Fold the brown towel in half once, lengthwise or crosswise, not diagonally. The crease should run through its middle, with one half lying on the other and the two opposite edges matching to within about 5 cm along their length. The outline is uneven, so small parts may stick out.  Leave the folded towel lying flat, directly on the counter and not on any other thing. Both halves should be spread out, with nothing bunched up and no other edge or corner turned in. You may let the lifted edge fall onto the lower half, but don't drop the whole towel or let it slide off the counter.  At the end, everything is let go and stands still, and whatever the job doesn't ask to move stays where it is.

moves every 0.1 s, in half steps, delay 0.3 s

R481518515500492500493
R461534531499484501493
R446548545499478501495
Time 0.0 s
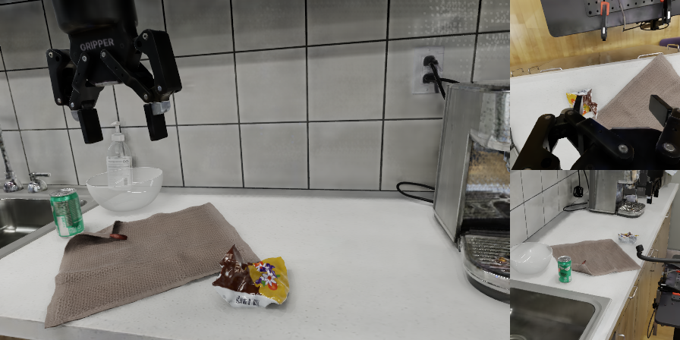C514 R465515340506600501407505536088e407431233

R436556554500474503494
R433560557500472503494
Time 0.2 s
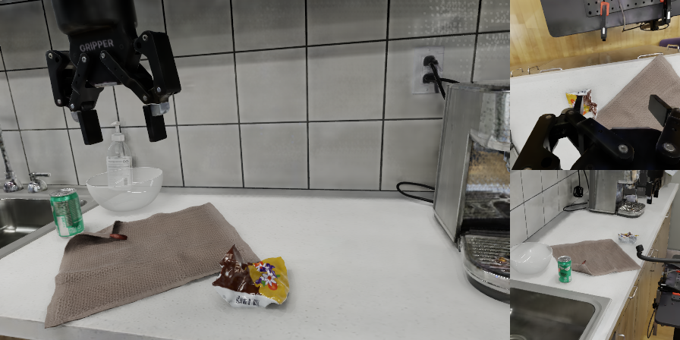C514 R464516340506600501407505535084e407431234

R434558556501472504495
R434558556501472504494
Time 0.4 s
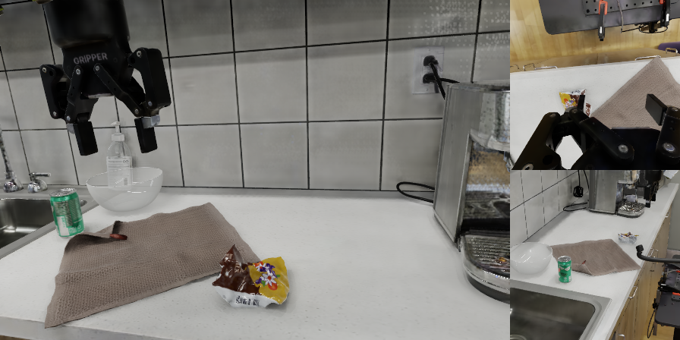C514 R461519343506600500405506530081e409430235

R436558557501472504494
R437558556501474504493
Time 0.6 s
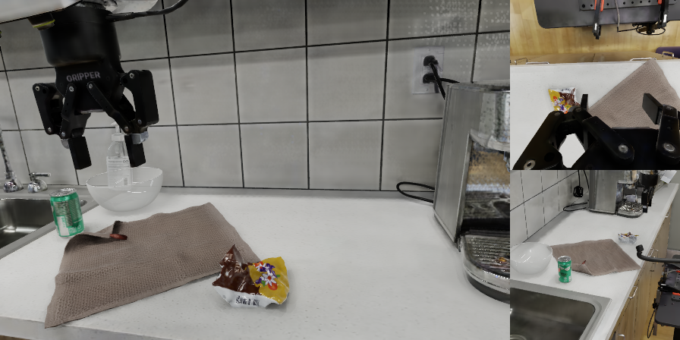C514 R455524348506600500403505522075e412428238

R436558554501474504492
R434560556501472504494
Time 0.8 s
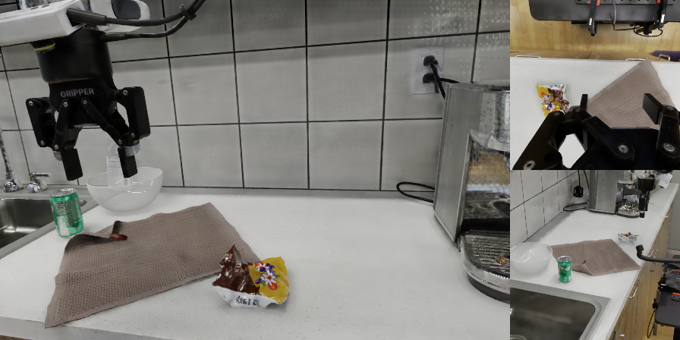C514 R450528352505600500401505516070e414426241

R436558554501472504494
R434560556501472504492
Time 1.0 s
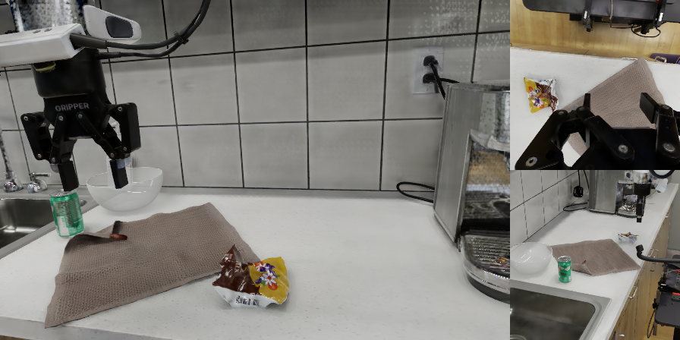C514 R446532355505600500401504509068e416425246

R433560557500472503494
R434558556500474503495
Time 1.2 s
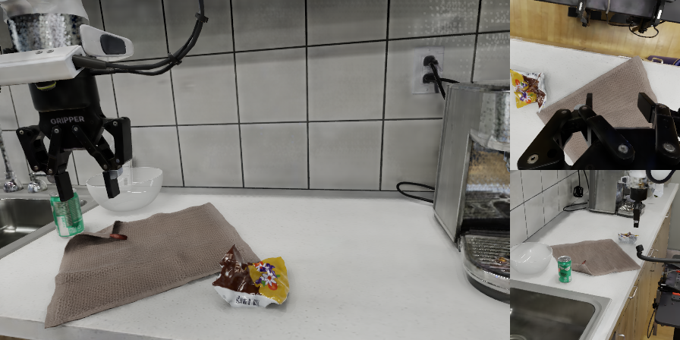C514 R442536358504600500400504504063e417423249

R434556558498472504494
R435554563500472506493
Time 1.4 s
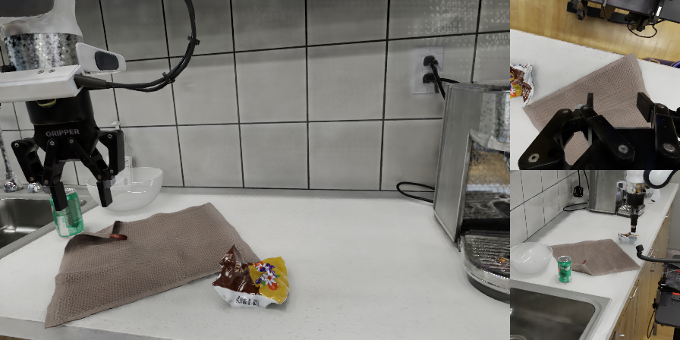C514 R438540361504600501400504498058e418422254

R437554564500474506495
R435556565500474506494
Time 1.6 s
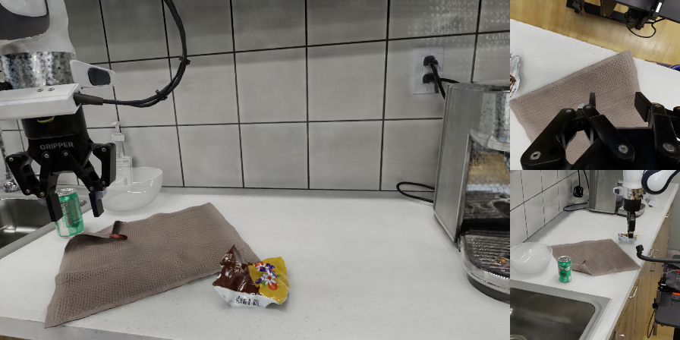C514 R433544364504600500400504491056e419421260

R435556565498474504494
R438554563498474504494
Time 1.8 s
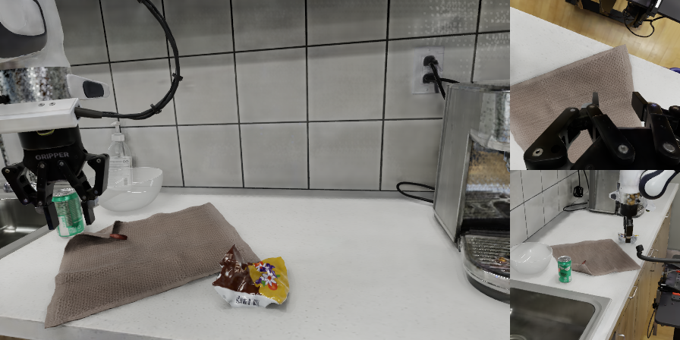C514 R427549368503600501402503483049e420420268

R453540552498480504500
R459534547500484503494
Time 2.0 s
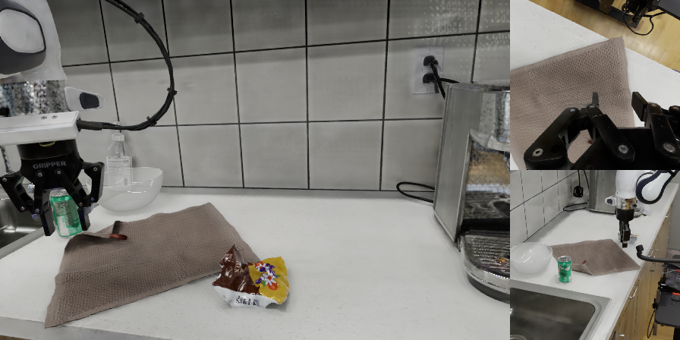C514 R423553372502600500403502477043e420420275

R463528542501486504494
R465524538501486504495
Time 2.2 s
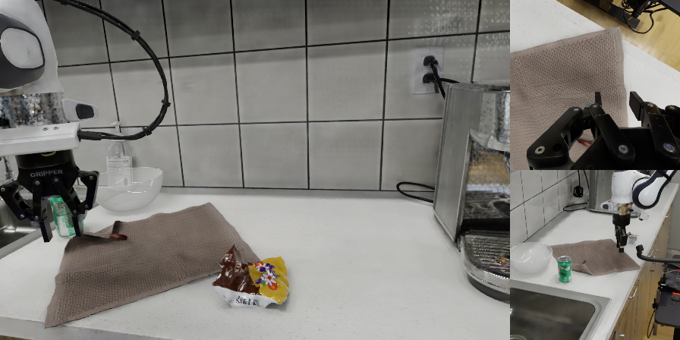C514 R419557375502600499404502471043e419420281

R468520536501488504500
R472518531501488504500
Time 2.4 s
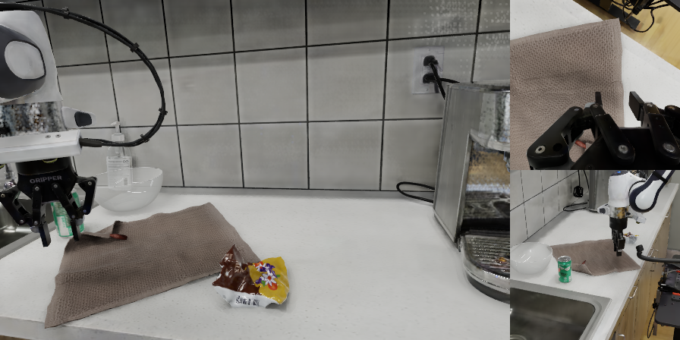C514 R417559377502600499405502468037e419421285

R475514529503490503500
R478512526503492503500
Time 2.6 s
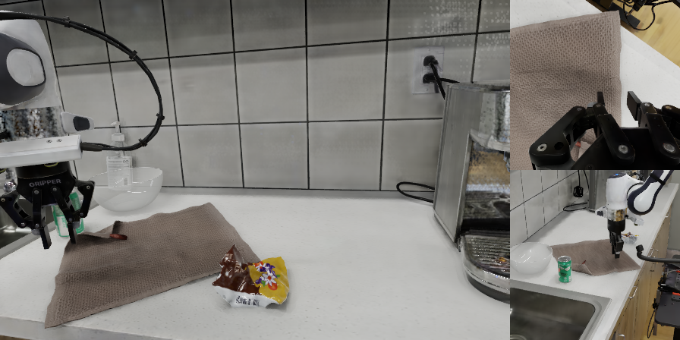C514 R415561378502600499406501466037e419421288

R478512523503492503500
R478510523503492503500
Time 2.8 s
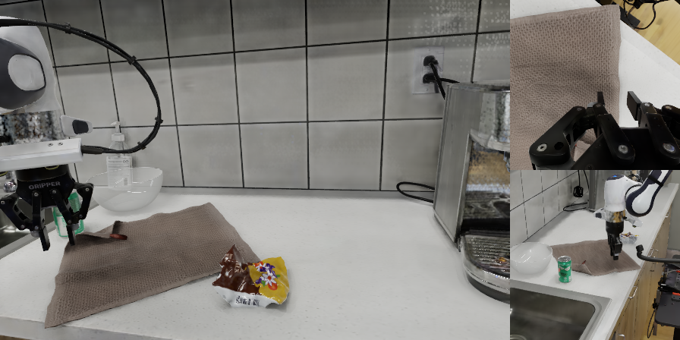C514 R413562380502600499407501463037e418422291

R479510522501492504500
R482506519501494504500
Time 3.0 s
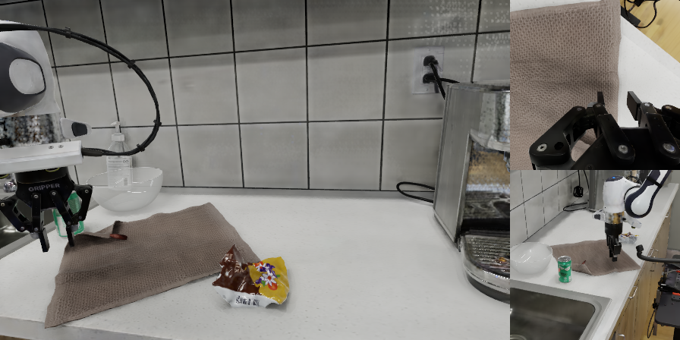C514 R413563381502600499407501462037e418422292

R487504518
R490500515
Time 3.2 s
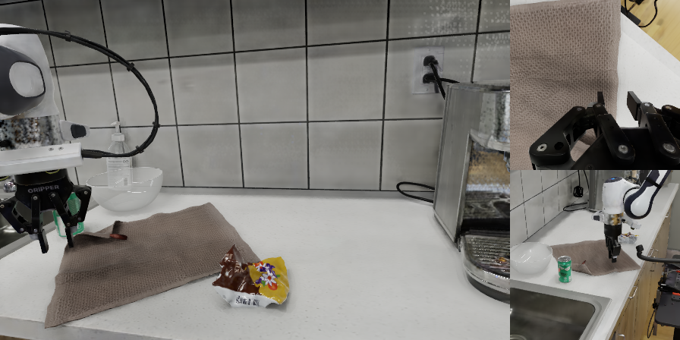C514 R411564382502600499408501461037e418422293

R490500512
R490498512
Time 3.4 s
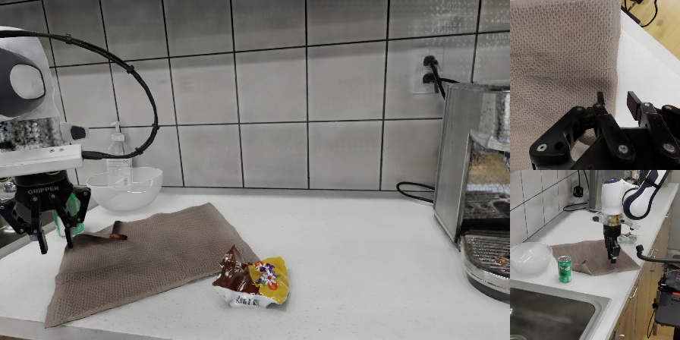C514 R411565382501600498408500460037e418422294

R490498512
R493498510
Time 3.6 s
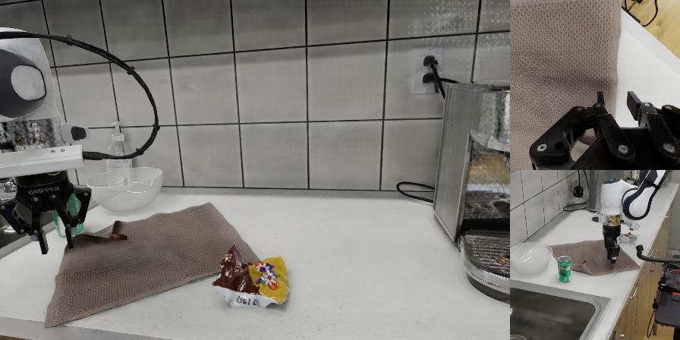C514 R411565382501600498408500460037e418423295

R494500505
R497500503
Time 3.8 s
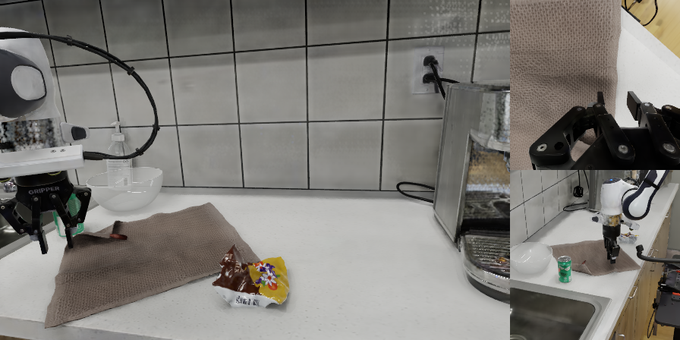C514 R411565383501600499409500460037e417423295

hold
hold
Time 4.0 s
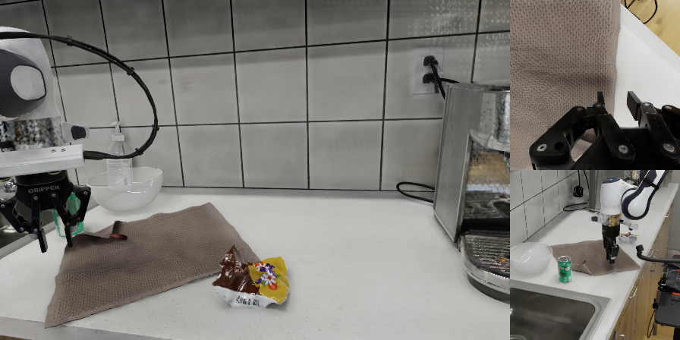C514 R410564384500600499409500459037e417423295

hold
hold
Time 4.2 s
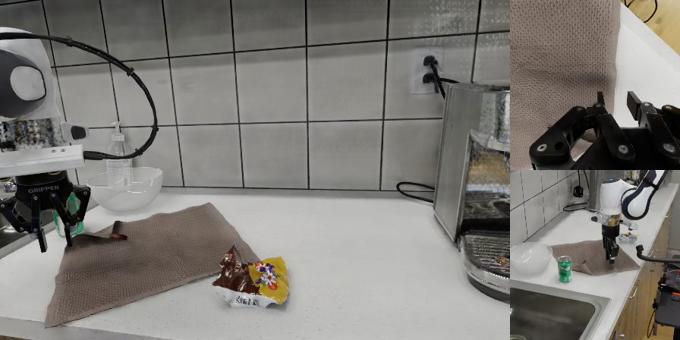C514 R410565384500600499409499459037e417423295

R499520499
R497536497
R496542496
R496546493
R496542493
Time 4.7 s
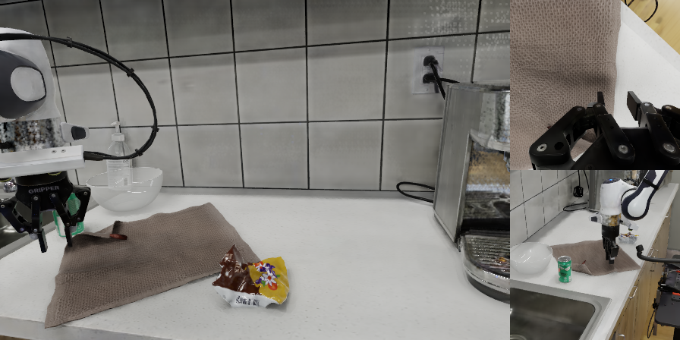C514 R410566384500600500409500459037e417423297

R496534493
R497528494
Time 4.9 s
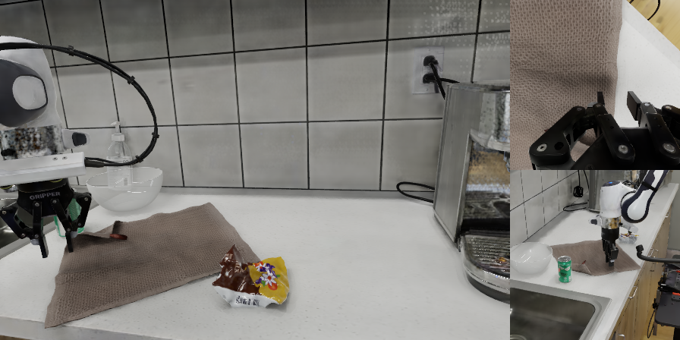C514 R409569384500600500409499459037e417424299

R497524494
R497518494
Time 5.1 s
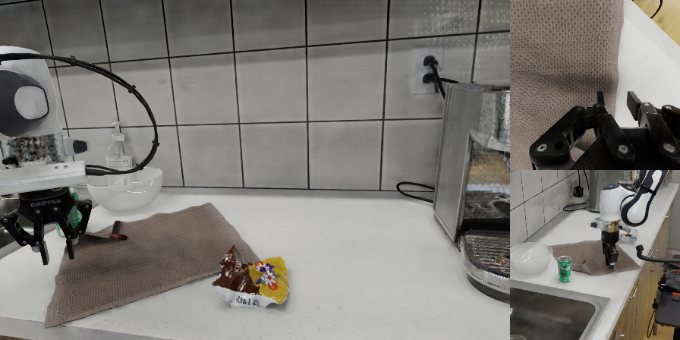C514 R409572384500600499409499458037e417425302

R497516494
R499516493
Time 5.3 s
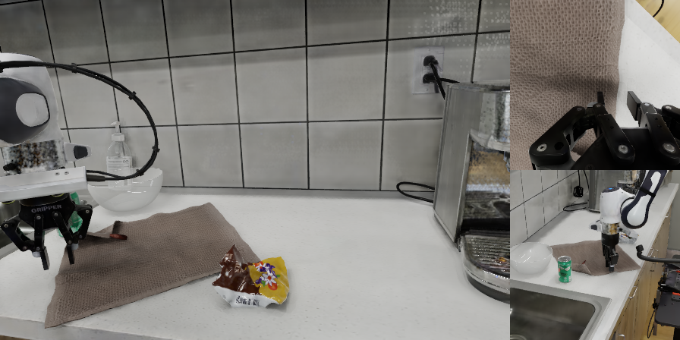C514 R409574384499600499409499458037e417425303

R500516494
R500512494501502499463
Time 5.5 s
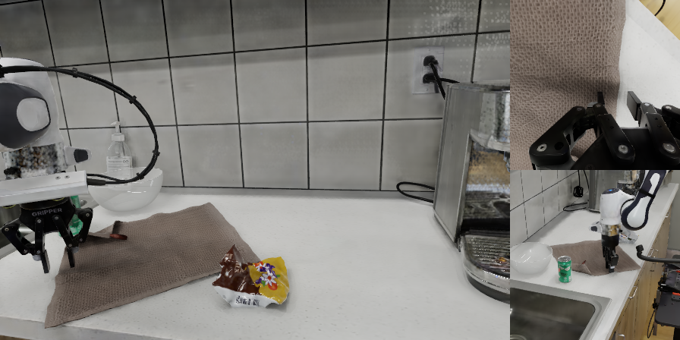C514 R409575384499600499409499458037e417426305

R500508494501502499463
R500504494500502497465
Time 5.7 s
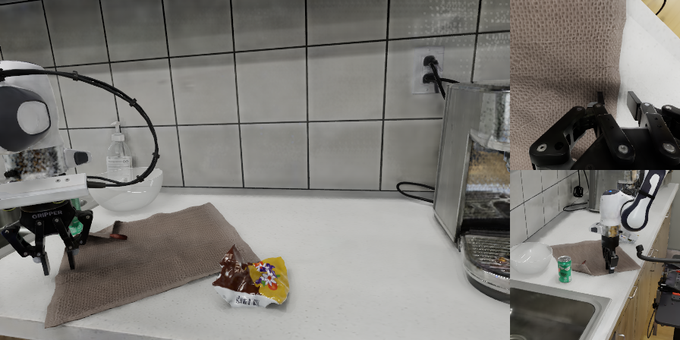C514 R409576384499600499409499458037e417426305

R500504492499502499474
R502504490499502499483
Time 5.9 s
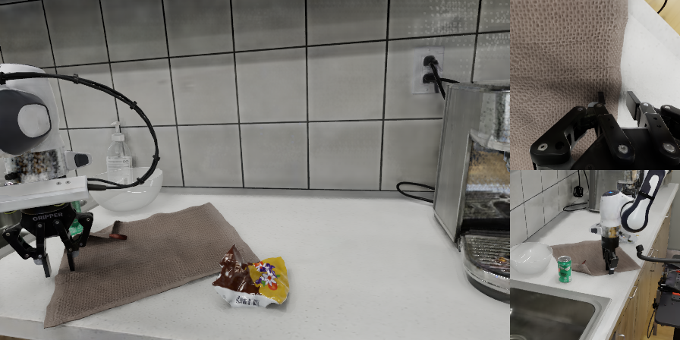C514 R409577384499600500409499458030e416426306

R505504490499504499491
R506504492499504499490
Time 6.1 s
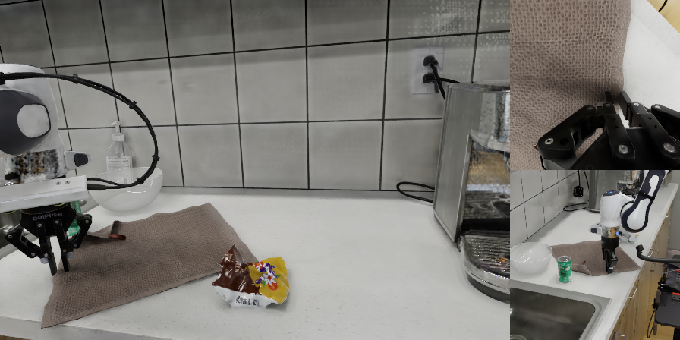C514 R408577384499600500409499458009e416427306

R506502492499502499490
R506502492
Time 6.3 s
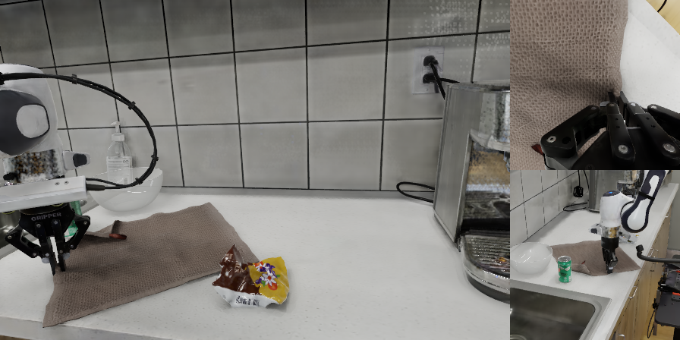C514 R408577384499600500409499458009e416427306

R505502493
R506500495
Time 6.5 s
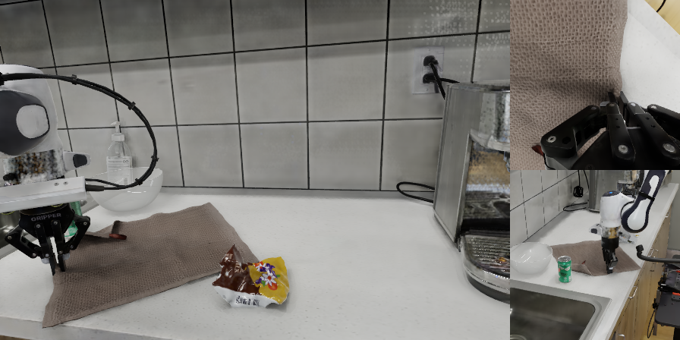C514 R408577384499600500409499459009e416427306

R504500496
R506500497
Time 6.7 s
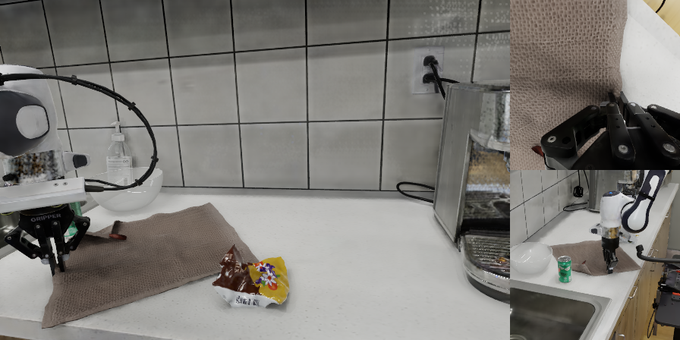C514 R408577384500600500409499459009e416427306

R504500499
R504498499
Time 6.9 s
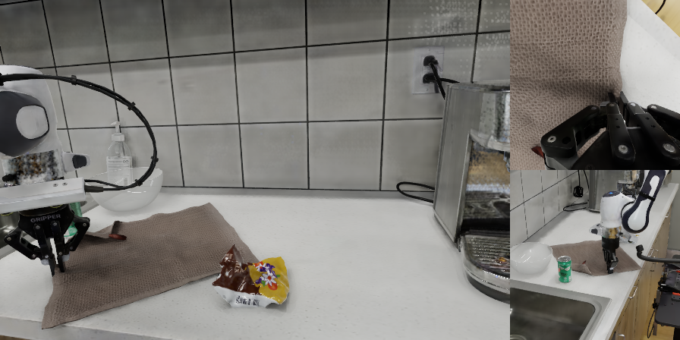C514 R408577383500600500409500459009e416427306

hold
hold
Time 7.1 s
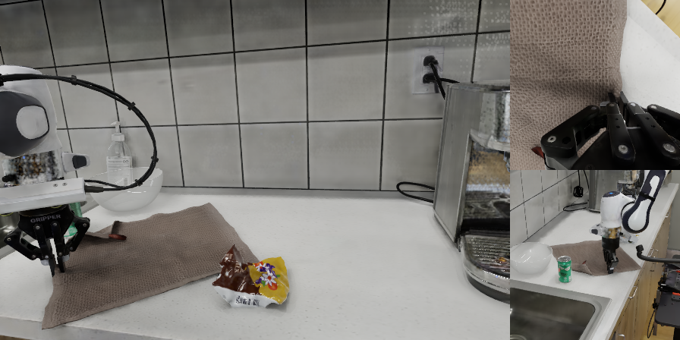C514 R408577383500600499409500459009e416427306

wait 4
R501472501
R501446501498500504491
R511404506497500506491
R517370509495498510491
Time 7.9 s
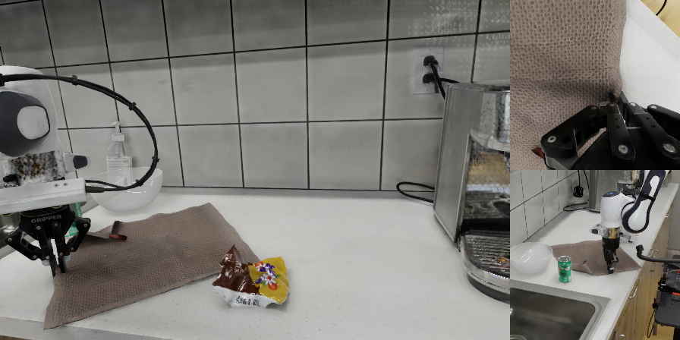C514 R409577383500600499409500459009e416426306

R525346521495496513491
R530338529497496514491
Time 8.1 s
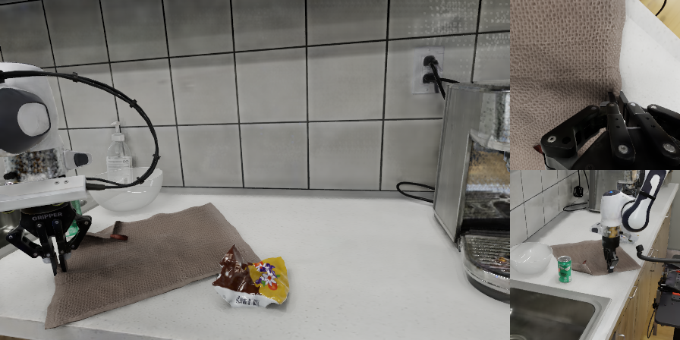C514 R410575383500600499408500460009e417426304

R542346537497496517491
R548358543497494517491
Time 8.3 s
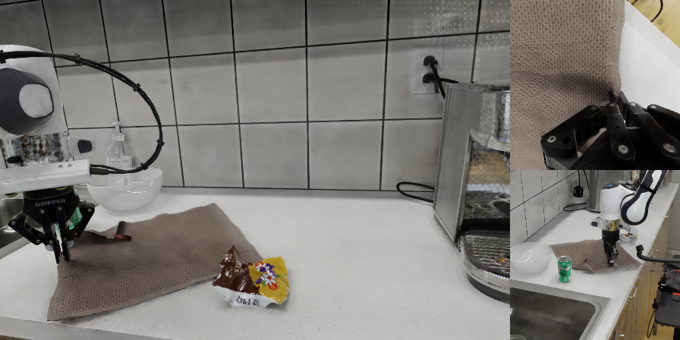C514 R412568384500600498408499460009e418424298

R559378552495494518491
R566390559495492518491
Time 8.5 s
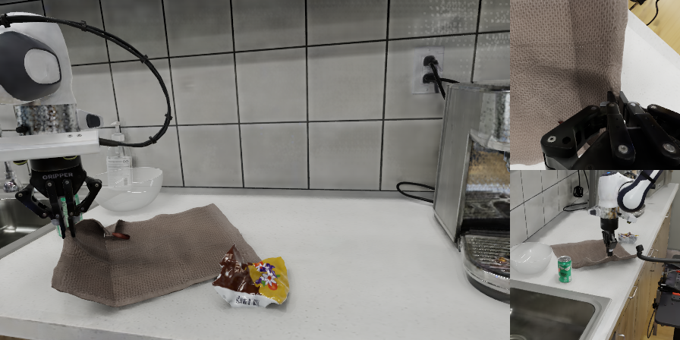C514 R417557385498600497408497460009e419422291

R563414562495492518491
R558432563494492517491
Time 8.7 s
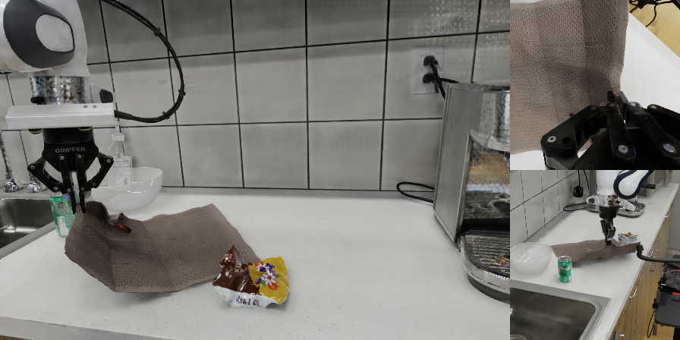C514 R424545388495600497408494460009e420421287

R551450564495492515491
R548466570495492515491
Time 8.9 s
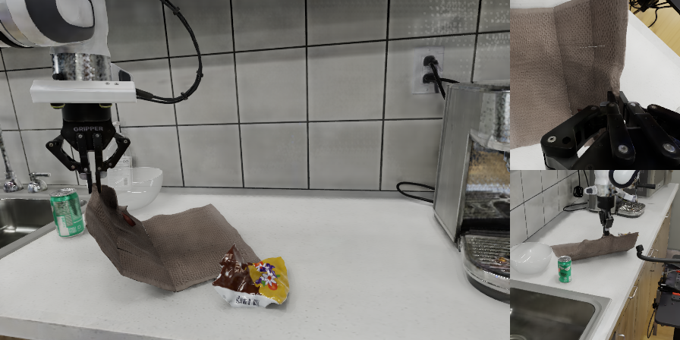C514 R432538391493600496409492460009e421421286

R551474573495492515491
R552478574494492517491
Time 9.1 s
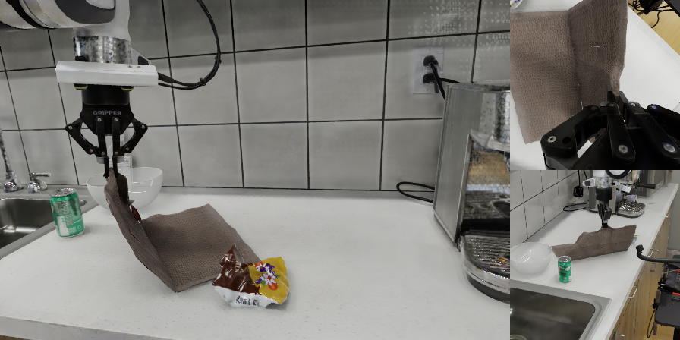C514 R438534393492600495409490460009e423421288

R554488576495492515491
R556496579497492517491
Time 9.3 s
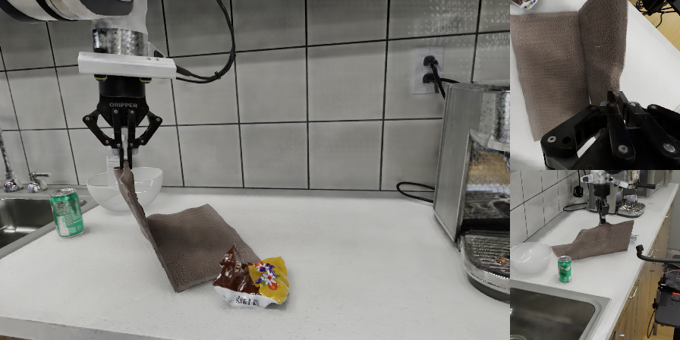C514 R442532396491599494409489460009e423422291

R555504577497492517491
R554514578497490517491
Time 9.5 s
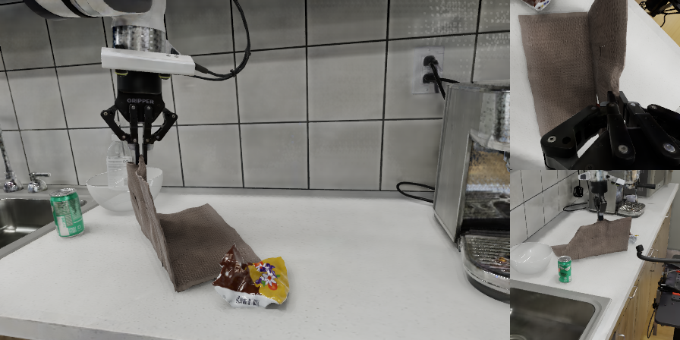C514 R449531399489599493409487460009e425423295

R554524578497490517491
R548528578497490517491
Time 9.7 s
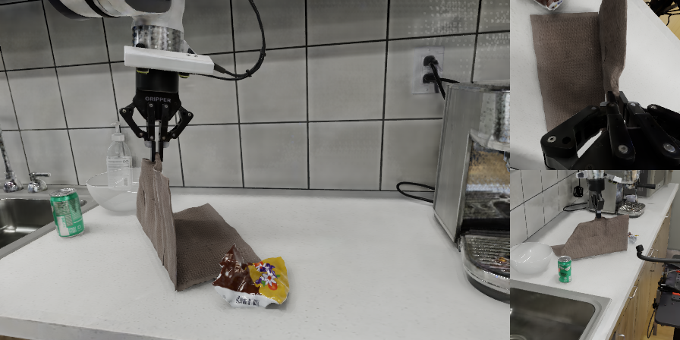C514 R456532403487599492410485459009e427425301

R545538578497492517491
R544546577499492517491
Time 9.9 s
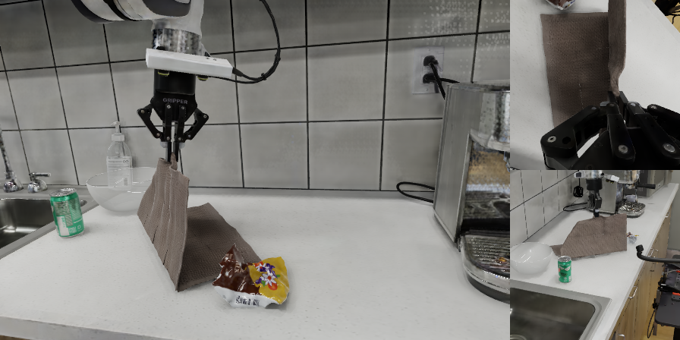C514 R461533405486599491410484459009e429427305

R540550575499492517491
R536558571499490517491
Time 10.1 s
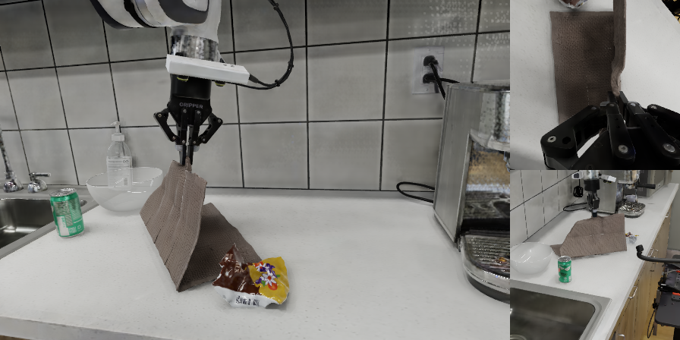C514 R467536408485598490411482459009e431430311

R531564569499490517491
R527566568499490517491
